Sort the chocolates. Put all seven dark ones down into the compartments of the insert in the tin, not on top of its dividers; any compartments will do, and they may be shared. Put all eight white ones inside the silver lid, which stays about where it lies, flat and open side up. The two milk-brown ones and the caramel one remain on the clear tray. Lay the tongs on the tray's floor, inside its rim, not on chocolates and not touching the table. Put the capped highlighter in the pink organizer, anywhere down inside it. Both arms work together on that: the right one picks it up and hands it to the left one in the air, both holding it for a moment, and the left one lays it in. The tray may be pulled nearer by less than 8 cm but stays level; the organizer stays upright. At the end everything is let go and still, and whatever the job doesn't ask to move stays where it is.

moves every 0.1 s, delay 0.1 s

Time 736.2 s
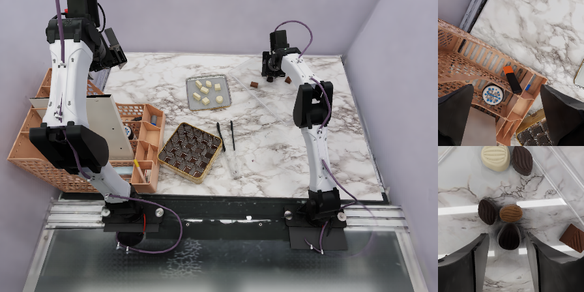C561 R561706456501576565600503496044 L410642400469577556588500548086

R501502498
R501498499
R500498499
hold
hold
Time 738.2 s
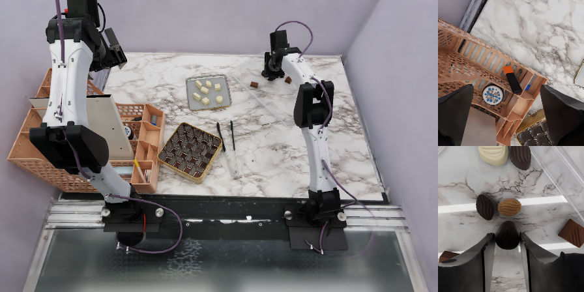C561 R561703455501576565600503495029 L410642400469577556588500548086

R458449455502507503490
R448464444498508503490
R446475436495510502490
R450478432494512502490
R456479430493513502490
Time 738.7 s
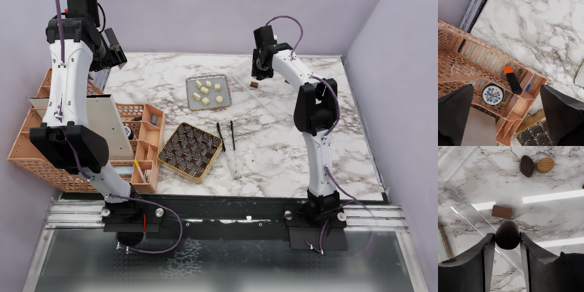C561 R543690439503576565599505490029 L410642400469577556588500548086

R460479429492515502490
R461480428492515501490
R461484427492516501490
R462489424491515500490
R463491424491515500490
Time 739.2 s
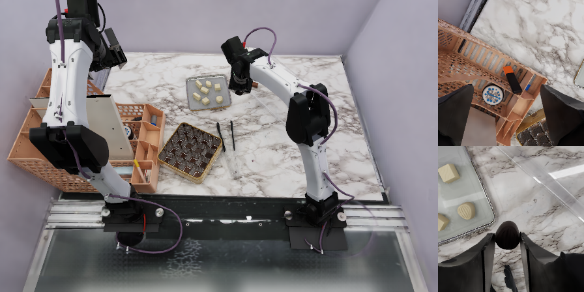C561 R524687417507581558597507479029 L410642400469577556588500548086

R465491425491516499490
R465490427491516500490
R464490430492516500490
R464499430491516498490
R470513432489515495490
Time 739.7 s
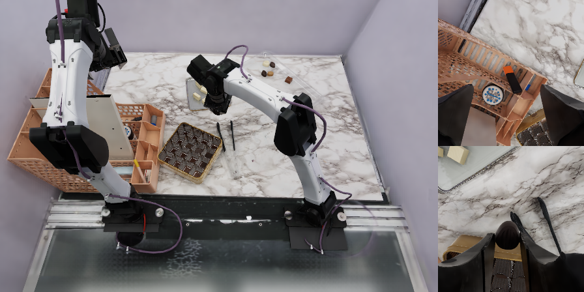C561 R500684388509587549593510465029 L410642400469577556588500548086

R475520436489515494490
R490525454491512494490
R502525472494509494490
R509521487496506495490
R511520493496504495490
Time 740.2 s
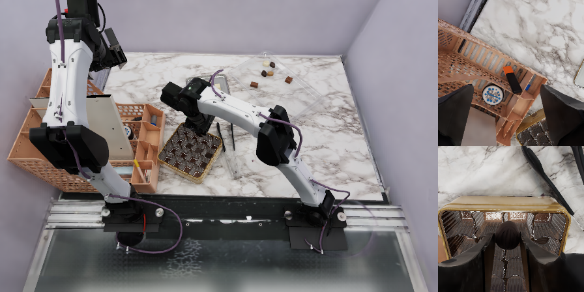C561 R488691370515590541589506455029 L410642400469577556588500548086

R508512496498502497490
R506506497498501498490
R507503497498501498490
R507499497498501498490
R508499496498501497490
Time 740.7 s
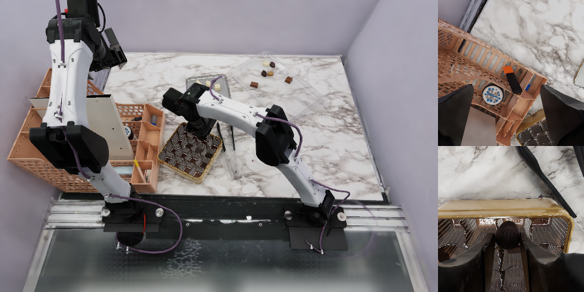C561 R488695370516590540588505453029 L410642400469577556588500548086

R509499496498501497490
R509499496498500497490
R508499496498500497490
R506498496
R504497497
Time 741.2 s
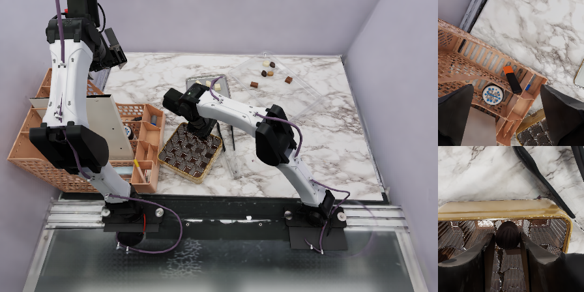C561 R489696369518590539588503452029 L410642400469577556588500548086

R502497498
R499497499
R498497500
R498497500
R498497501
R498497501
R498497501
R498497501
R498497501
R498497501
R498501500
R499506499
R499506499
R501506499
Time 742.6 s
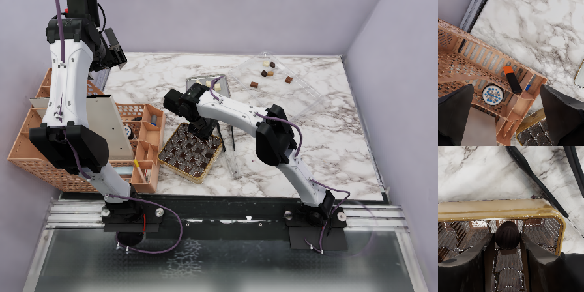C561 R490696368520591538588501452029 L410642400469577556588500548086

R500505500
R500504501
R500504500
R500504500
R500503499500501500514
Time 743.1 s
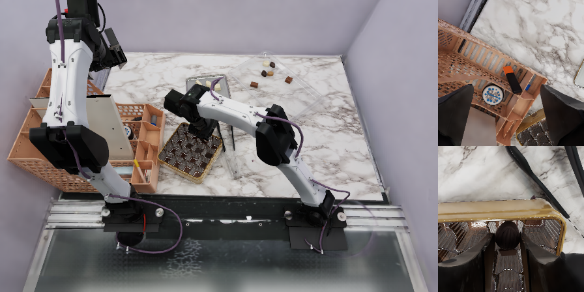C561 R490697368519591538588501452029 L410642400469577556588500548086

R500502500500501500509
R500500500500501500508
hold
hold
hold
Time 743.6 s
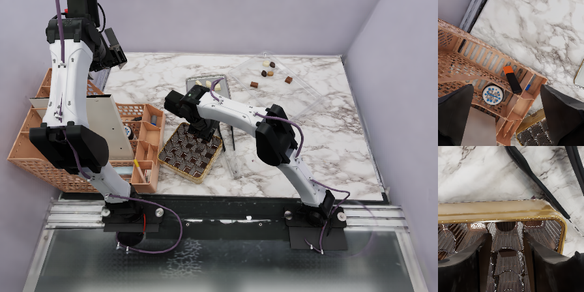C561 R490697368519591538587501451038 L410642400469577556588500548086

hold
R500483501502500504500
R500466502504500508500
R507453515508497510500
R513446527511494511500
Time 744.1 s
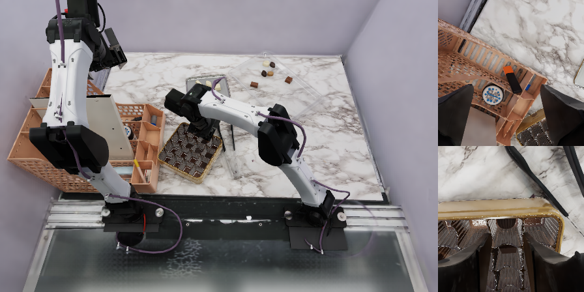C561 R490693368517591539587505451038 L410642400469577556588500548086

R526463549512488506500
R537485566513483500500
R542503576513479495500
R540510579514475492500
R534506580515473493500
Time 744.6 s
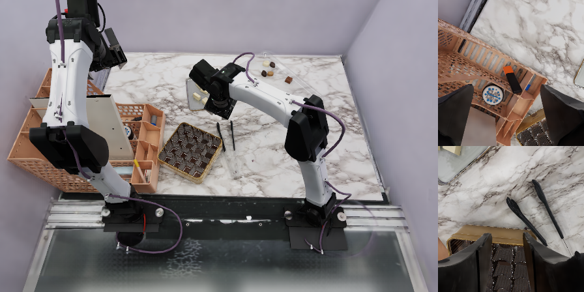C561 R505682386507586550590516460038 L410642400469577556588500548086

R531500580516471495500
R530496580517470496500
R531497581518470496500
R532499581518470496504
R531503581518470495500
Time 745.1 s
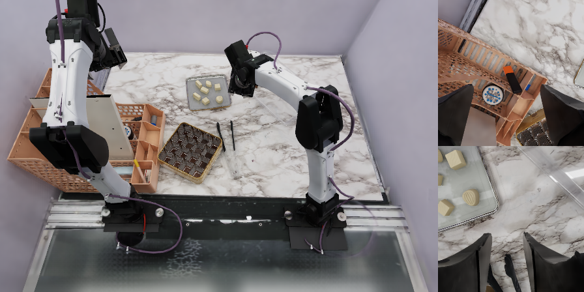C561 R525684414498579562598514485038 L410642400469577556588500548086

R530512581516470494500
R529520583515470493500
R525519581515471494500
R523514578516471495500
R519507570516473495500
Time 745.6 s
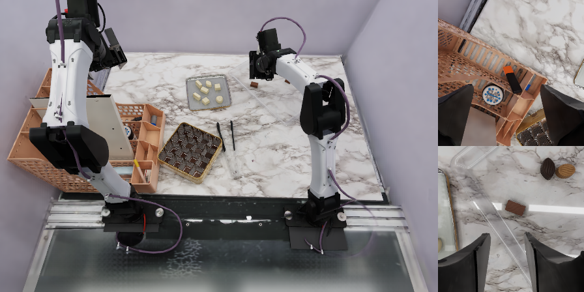C561 R543689442485571569599510511041 L410642400469577556588500548086

R516505564516475496500
R511506553514478496500
R508508544512481497500
R503509533509484497500
R501510525507487497500
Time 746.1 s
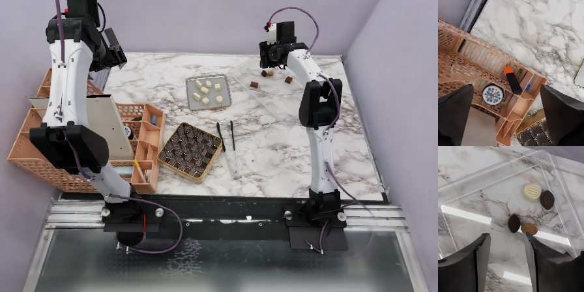C561 R554690462474562574595503531041 L410642400469577556588500548086

R497510515504490498500
R496511509502492498500
R495511506501494499500
R496511505501495499500
R496511506501495499500
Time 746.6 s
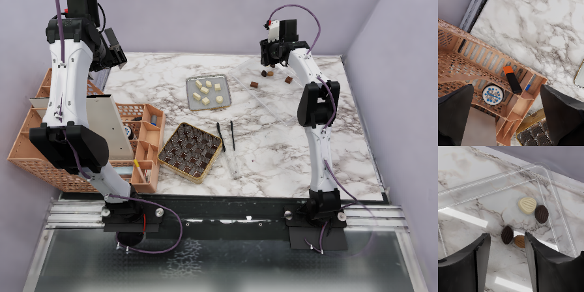C561 R554690466470560574593501537041 L410642400469577556588500548086

R496512506502496499500
R497511505501496500500
R498508503
R499502503
R500498504
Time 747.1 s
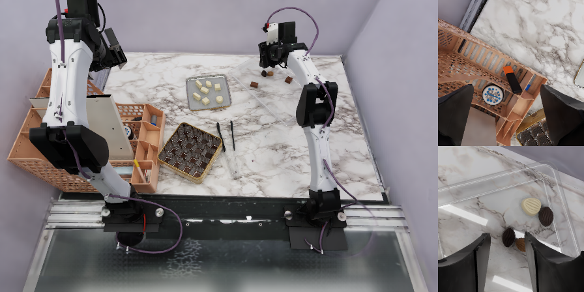C561 R553693466467561572591501541041 L410642400469577556588500548086

R500494504
R500492504503501500500
R500493503
R500495502
R500496501
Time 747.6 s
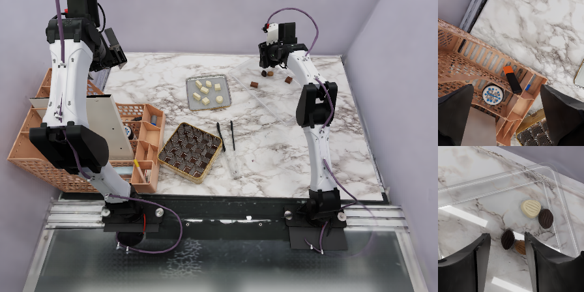C561 R553694467466560573591500542041 L410642400469577556588500548086

R500497500
R501497500
R501497500
R501497500
R500497499
R500498499
R500498499
R501498499
R501498499
R500498499
R499503499500496500500
R499508499500492500500
R499512499500489500500
R498516499500486500500
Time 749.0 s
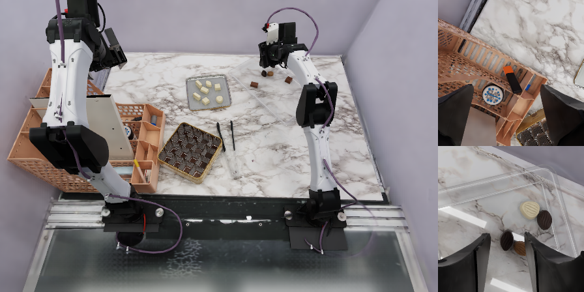C561 R553693468466559573590500543041 L410642400469577556588500548086

R498518500500487500500
R497520500499488500500
R496520499498491500500
R495520498498493500500
R496520496496495500500
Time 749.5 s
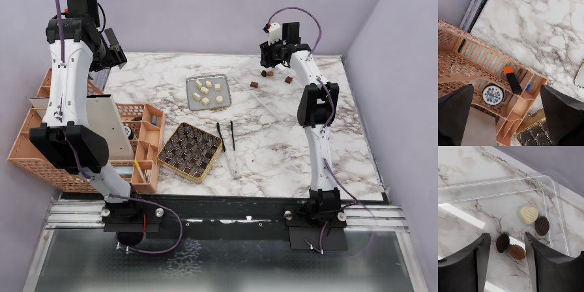C561 R554693469459557571586498551041 L410642400469577556588500548086

R497520496496496500500
R497520496496496500500
R498519496496497500500
R499520496496498500500
R500519497496499500500
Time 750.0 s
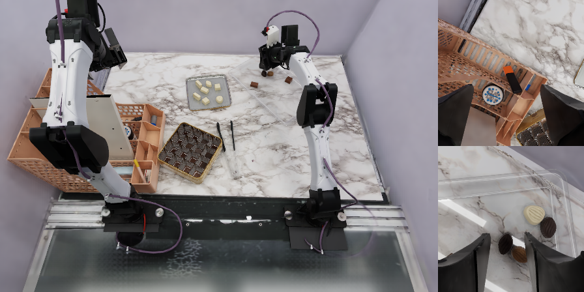C561 R553698468456558569584499554041 L410642400469577556588500548086

R501517498497500500500
R501518498496500499500
R501517498496501499500
R501516498497501499500
R501510497
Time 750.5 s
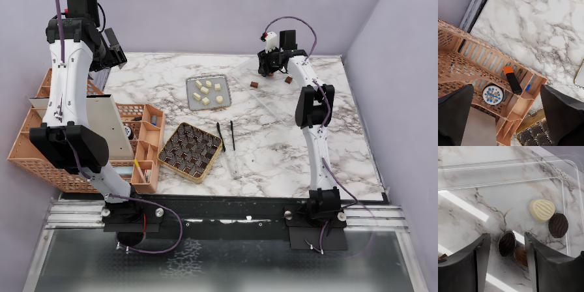C561 R553705467456561565583501555041 L410642400469577556588500548086

R501504498
R501503498
R501503498
R501503498
R501503499
hold
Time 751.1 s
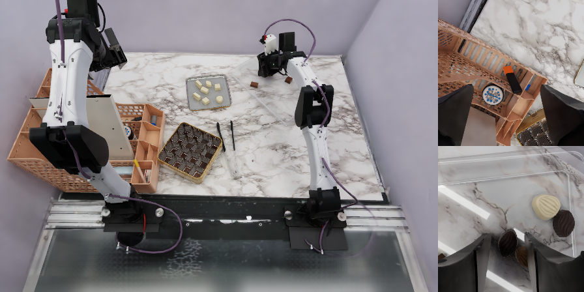C561 R553707467456562565583502555041 L410642400469577556588500548086

R501497499
R501498499
R501497499
R501497498
R501497498
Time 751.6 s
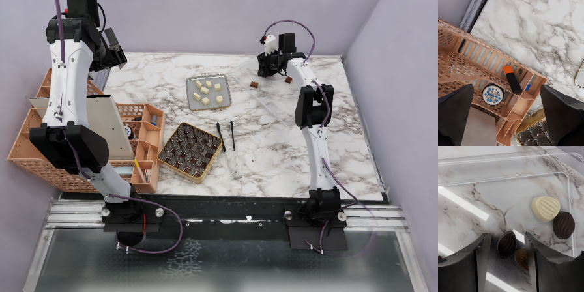C561 R553707467456562565583502555041 L410642400469577556588500548086

R501496498
R501497498499500500460
R501497498499500500460
R501497499499500500472
R500497500500500500479
R499496500500500500479
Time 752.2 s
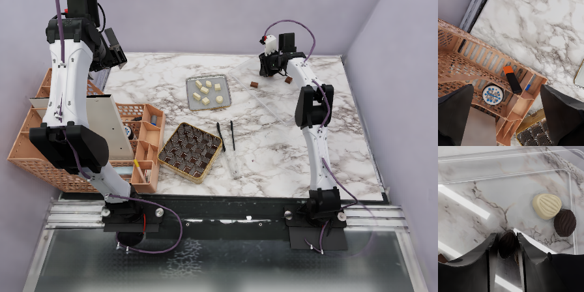C561 R553708467456563564584502555022 L410642400469577556588500548086

R499496501501500500479
R498480503504500501490
R498464505507499501490
R495448504510499501490
R491434504514498502490
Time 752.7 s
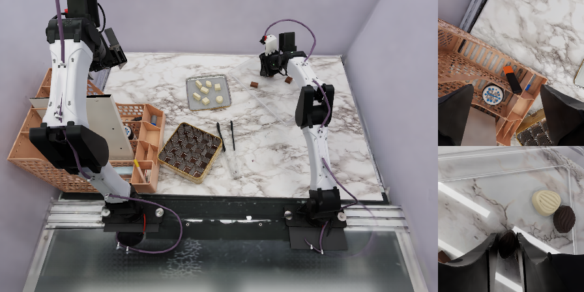C561 R553706466457564564584502554022 L410642400469577556588500548086

R485438495513497501490
R481452487510496500490
R473470478507495499490
R466484472504494498490
R462491465502493496490
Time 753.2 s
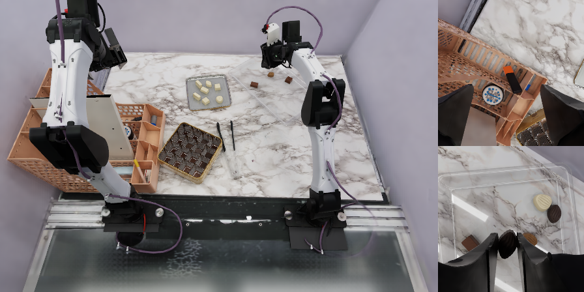C561 R550689459456561566583500556022 L410642400469577556588500548086

R460489462503492496490
R459483457503492496490
R457480452503492496490
R455479448503491496490
R453483443501491495490
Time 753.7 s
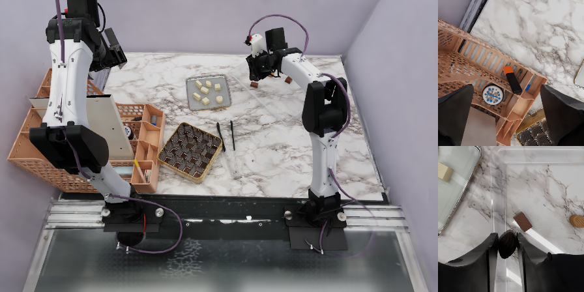C561 R536688439454568557577499563022 L410642400469577556588500548086

R452490439499491495490
R453496436497492494490
R455502434495493494490
R457504433493494494490
R458505433493495494490
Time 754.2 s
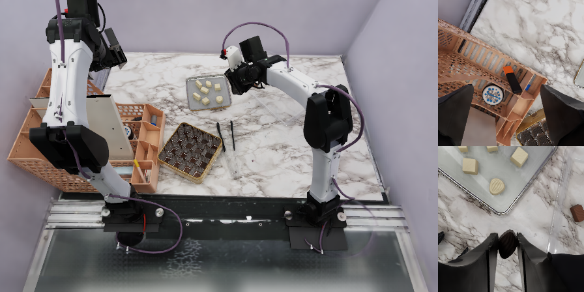C561 R516682414452573548567496574022 L410642400469577556588500548086

R459507432493496494490
R459509431492496494490
R459510431492496494490
R459512431492496493490
R460512432492496493490
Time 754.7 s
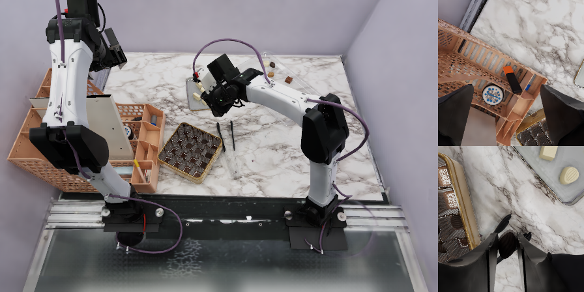C561 R498682387454581535558497582022 L410642400469577556588500548086

R459510433492496494490
R456509435493497494490
R457514442493497495490
R460524446493498493490
R474537464494500494490
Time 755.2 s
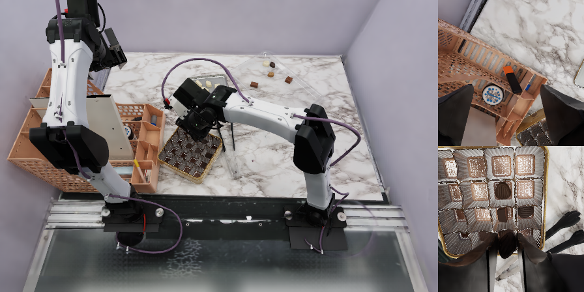C561 R481682361456586524548501588022 L410642400469577556588500548086

R485541482496502495490
R492537497498503497490
R495535503500504499490
R493531505
R493526505
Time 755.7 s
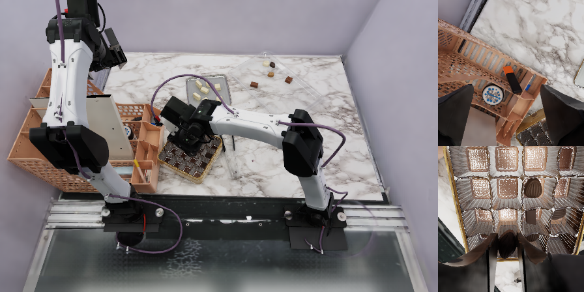C561 R477689352460590519547502588022 L410642400469577556588500548086

R491520506
R491518505
R492519504
R493519504
R495518504
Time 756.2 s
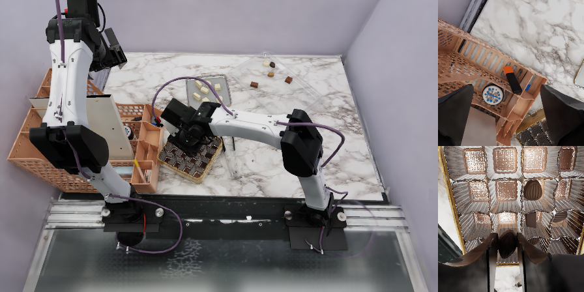C561 R477691353460589520548502588022 L410642400469577556588500548086

R497513503
R497505502
R497498501
R498496501
R500497500
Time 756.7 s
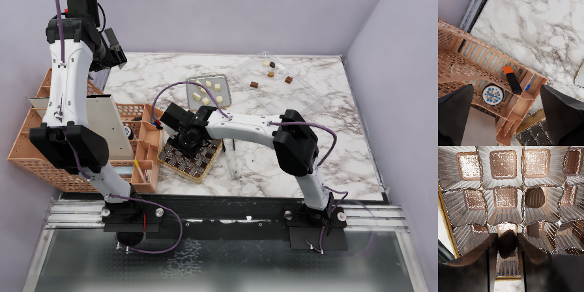C561 R475696353460590521549502587022 L410642400469577556588500548086

R501497500
R500497499
R500497500
R501497500
R501498500
R500498500
R500498499
R500502499
R499507499
R499507500
R499506500
R500507500
R500507500
R500507500
R501507500
R501506499499500499514
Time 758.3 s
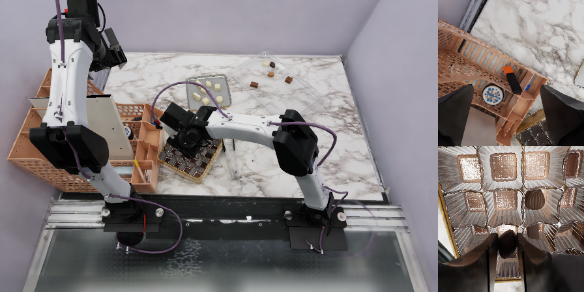C561 R475696354460589521549502587022 L410642400469577556588500548086

R501505499499500499509
R500503500499500499508
R499503500
R499503499
R499501499
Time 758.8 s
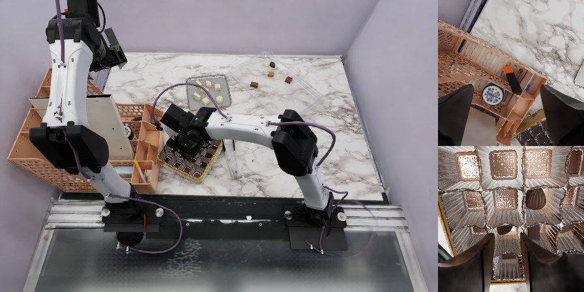C561 R475697353461590520549502587031 L410642400469577556588500548086

R499498500
R499479501502500505500
R498462502504500509500
R505448513506502513500
R513436525509504516500
